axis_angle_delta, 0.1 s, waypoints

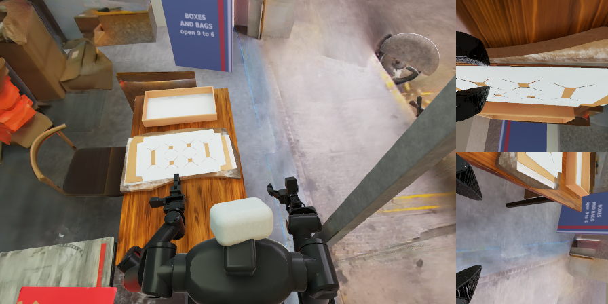R 494 -234 125, 82 11 -56, 15 -99 2, 92. L 563 316 56, 90 11 -42, 42 5 91, 30. Camera -113 19 1376, 54 1 -84, -1 -100 -1

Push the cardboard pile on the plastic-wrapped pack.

left position: -0.9 0.2 0.8; rotation: 0.54 0.70 0.47 0.4
